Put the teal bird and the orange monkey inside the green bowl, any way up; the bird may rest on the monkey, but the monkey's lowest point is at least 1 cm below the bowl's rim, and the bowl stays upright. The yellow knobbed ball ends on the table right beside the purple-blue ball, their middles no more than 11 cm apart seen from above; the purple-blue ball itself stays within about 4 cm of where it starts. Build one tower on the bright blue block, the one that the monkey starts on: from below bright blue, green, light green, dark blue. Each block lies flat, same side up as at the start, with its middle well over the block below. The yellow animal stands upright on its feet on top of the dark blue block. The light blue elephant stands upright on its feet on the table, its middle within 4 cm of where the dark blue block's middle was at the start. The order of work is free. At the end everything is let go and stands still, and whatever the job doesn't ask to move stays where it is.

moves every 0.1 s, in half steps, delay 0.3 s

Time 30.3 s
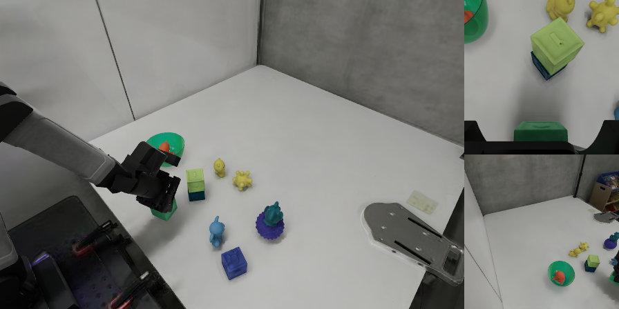C543 R452656360526583549589499454044

R567448469507522492490
R565452468507522492490
R567456460504524493490
R578456447504528495490
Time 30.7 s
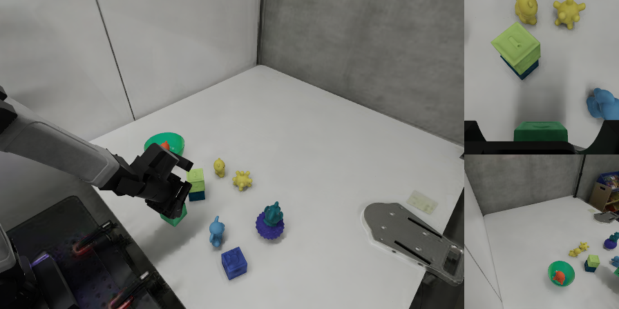C543 R462652353532583545582499443044

R565460462504522493490
R563470461501522496490
R561484452499524502490
R572494439497530503490
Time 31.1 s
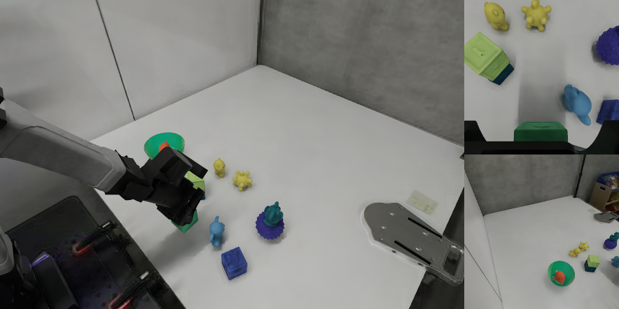C543 R471649346538583541575499433044

R577500436497532503490
R572498437497530501490
R576492440500530500490
R558490455501524498490
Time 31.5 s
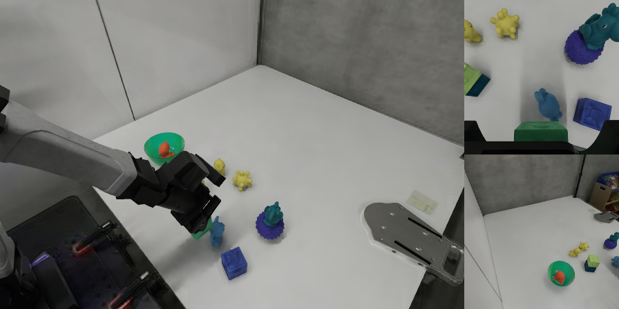C543 R481648339541584535565500424044

R553498460500522500490
R547506464497520501490
R547508463497520501490
R541506463498520499490
